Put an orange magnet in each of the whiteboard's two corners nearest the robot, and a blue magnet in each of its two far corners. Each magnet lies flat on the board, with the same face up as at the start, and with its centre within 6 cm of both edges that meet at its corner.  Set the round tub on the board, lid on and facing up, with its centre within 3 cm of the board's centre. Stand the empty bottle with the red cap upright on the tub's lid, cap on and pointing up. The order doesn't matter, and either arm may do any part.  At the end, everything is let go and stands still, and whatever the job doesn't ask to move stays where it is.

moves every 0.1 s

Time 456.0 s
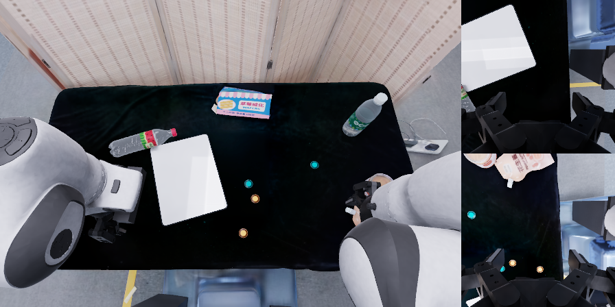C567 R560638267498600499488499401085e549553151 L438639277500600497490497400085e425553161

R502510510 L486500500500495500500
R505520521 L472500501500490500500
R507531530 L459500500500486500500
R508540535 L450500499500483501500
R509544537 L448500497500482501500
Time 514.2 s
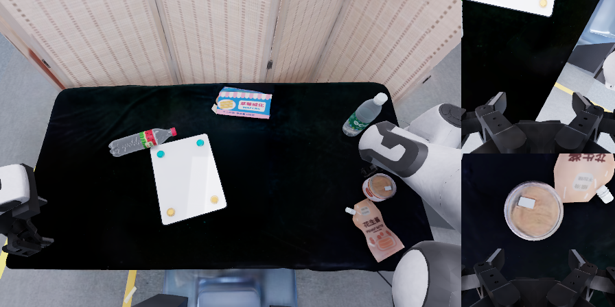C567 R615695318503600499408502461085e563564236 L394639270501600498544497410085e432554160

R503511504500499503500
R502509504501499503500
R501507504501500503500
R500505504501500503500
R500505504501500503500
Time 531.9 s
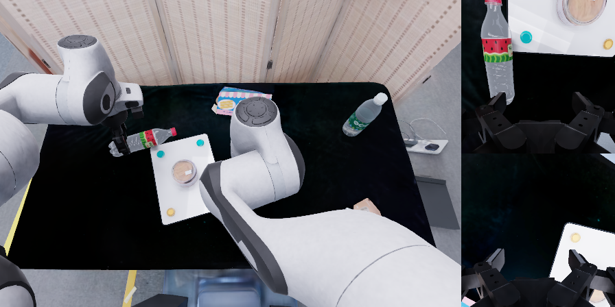C567 R507670305500600498413499451085e542549209 L415671335491598482534486407085e426557238

R504495501 L514518549497500503500
R503495501 L513519549497500503500
R503495502 L513520549497501503500
R503495501 L512525545497501503500
R503496500 L511527540497500503500
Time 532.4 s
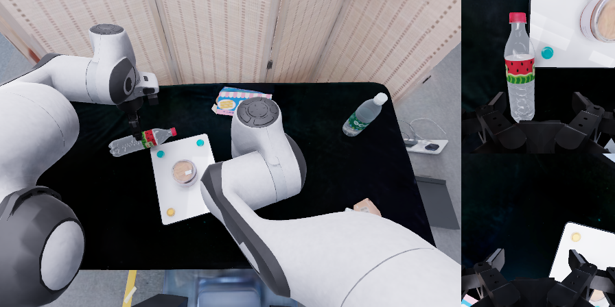C567 R507670306500600500413500450085e543549208 L420679350488597479532483407085e427569253

R502497499 L508523531498500502500
L504522522
L501518515
L500515511
L500512509
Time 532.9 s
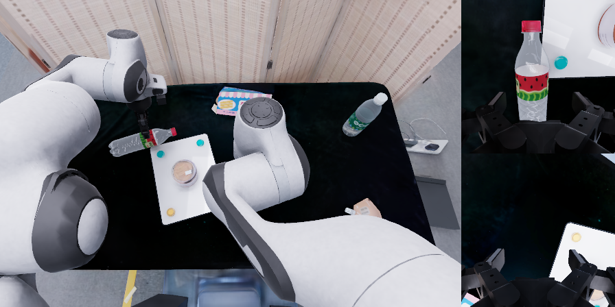C567 R508669306500600500414500450085e544549207 L421689355488596476532481407085e428578261

L500508509
L500506509
L499506508
L499507507
L499508506
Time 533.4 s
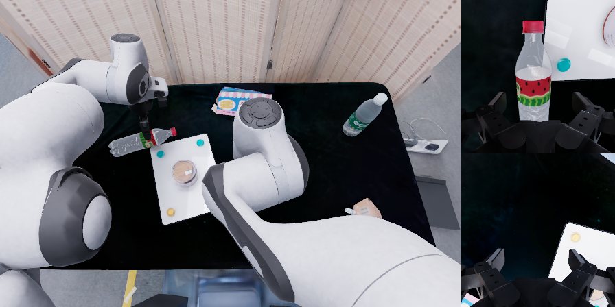C567 R508669305500600500414500449085e543549207 L421692356488596476532480407085e428580262

L498509506
L498506506
L498503505
L498500505
L498499506
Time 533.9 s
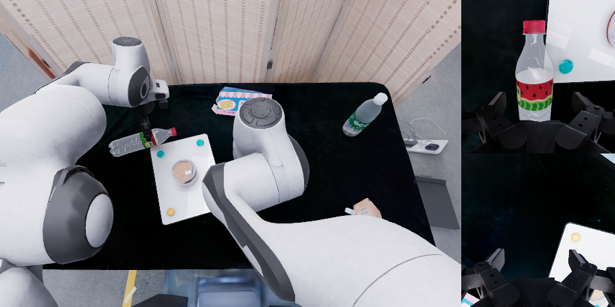C567 R508669305500600500414500450085e543549207 L421695356488596475531480407085e428581263

L498498506
L498498506
L498499505
L499499503
L499499502
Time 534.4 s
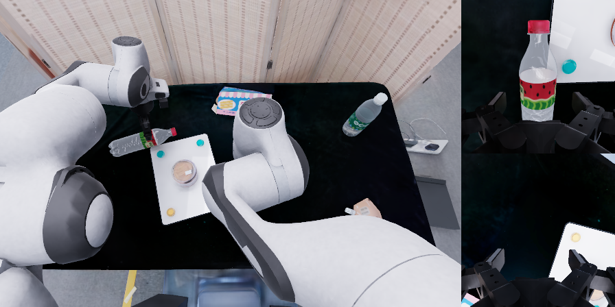C567 R508669305500600500414500449085e543549207 L421694357487596477532482407085e428581263

hold
hold
hold
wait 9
L498512497
L498522495499501500500
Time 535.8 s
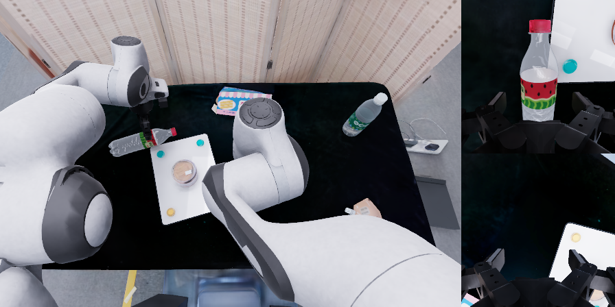C567 R508669305500600500414500450085e543549207 L420695357487596477533482407085e428581263

L498525495
L497526494
L497523494
L497519494
L497515493501502500500
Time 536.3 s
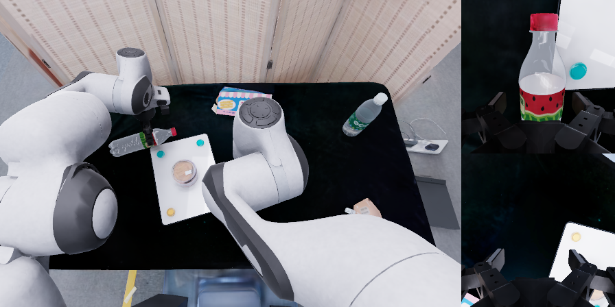C567 R508669306500600500414500450085e543549207 L419704356487596476532481407085e427585265

L498510493
L499508493
L499507493
L498508493
L498509493
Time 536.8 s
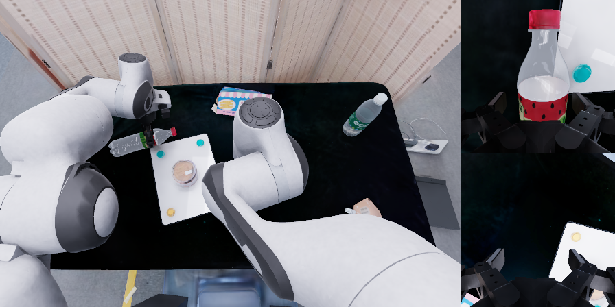C567 R508669306500600500414500450085e543549207 L419707355487596477532482407085e427586266

L497509493
L498506494
L498503494
L498501495
L498500495
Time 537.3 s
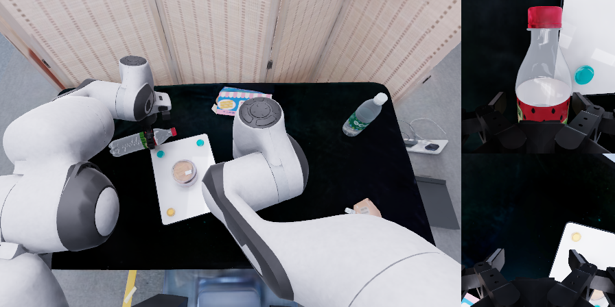C567 R508669306500600500414500450085e543549207 L419709355487596477531482407085e427586266

L498500495
L498500495
L498498495
L498497496
L499495497
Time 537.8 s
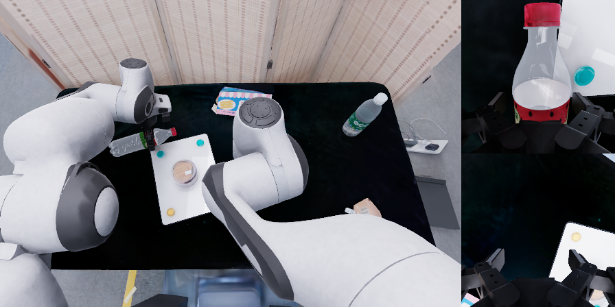C567 R508669306500600500414500450085e543549207 L419710354487596477531482407085e427586266

L499495498
L499496499
L499498500
hold
hold
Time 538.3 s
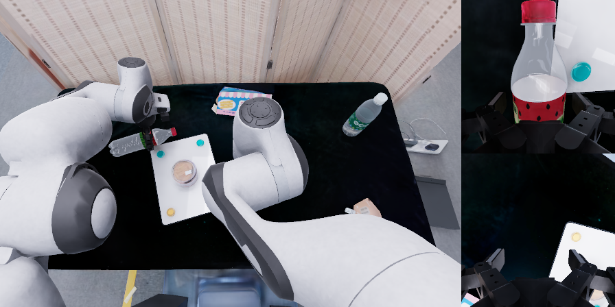C567 R508669306500600500414500450085e543549207 L419709353487596477531482406085e427585265

L501502500
L501502500
L501501501
L501501501
L501501501
L501501501
L501501501
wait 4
L500501501500499500460
L500501501500499500460
